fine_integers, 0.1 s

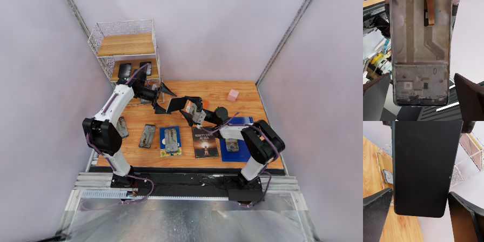R 347 11 254, 24 95 21, 52 -31 80, 76. L 312 74 308, -5 -92 -38, 54 -34 77, 84. Camera -114 11 864, 51 2 -86, 2 -100 -1
34706,1126,25439,-7609,-16411,-22106,7604,31185,7382,30802,19130,5248,-4194,8371

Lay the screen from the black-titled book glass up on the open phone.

34500,452,25909,-7590,-16338,-22286,6109,31696,8270,30622,19258,5130,-4154,8397
